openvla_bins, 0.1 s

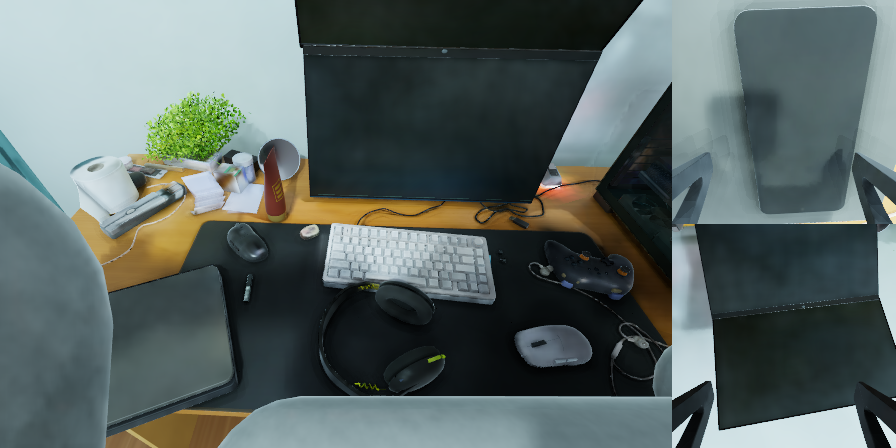R 308 -44 207, -14 -38 91, -99 -3 -17, 89. L -413 180 477, -3 72 69, -94 21 -26, 88. Base. Camera 533, 0 -72 -70

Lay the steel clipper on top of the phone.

128 128 128 128 128 128 253 136 114 131 132 133 131 136 128 128 128
